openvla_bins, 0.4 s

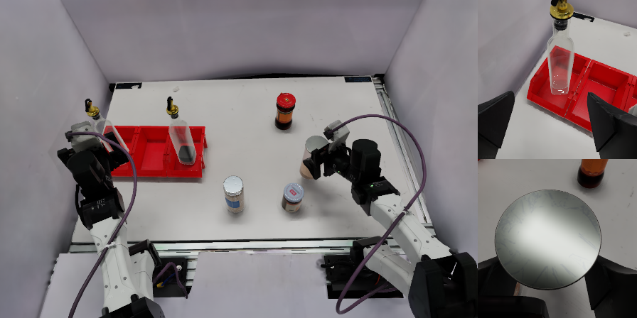R 229 -11 930, -52 -45 73, 83 -49 28, 65. L -387 -25 845, -40 -66 64, 91 -37 19, 85. Camera 952, -4 -52 -85

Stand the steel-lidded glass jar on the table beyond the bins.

128 128 128 128 128 128 70 128 128 128 128 128 128 254
